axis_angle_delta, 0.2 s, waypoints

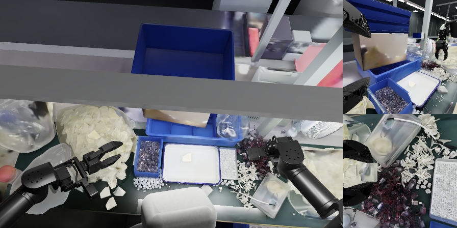R 402 -471 100, -6 -23 -97, 99 13 -9, 46. L 375 225 279, 58 -74 -32, -25 22 -94, 92. Camera 72 14 1265, 44 2 -90, 7 -100 1

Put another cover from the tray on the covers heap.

right position: -1.7 -18.0 0.8; rotation: -0.31 -0.54 -0.78 8.7; gripper: 3.4
left position: 0.0 0.1 0.0; rotation: -0.87 0.45 -0.20 0.4
